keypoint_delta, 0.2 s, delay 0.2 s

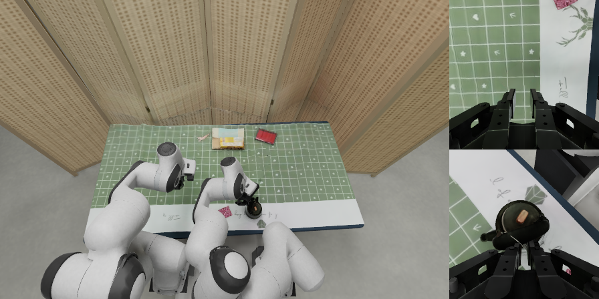R 127 1166 349, 34 90 -27, -63 0 -78, 8. L -207 1051 416, 0 100 0, -2 0 -100, 20. Camera 1261, 0 87 49, 100 0 0

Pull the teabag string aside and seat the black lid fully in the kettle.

R499500502496499493505499506 L500500500500500495500499504
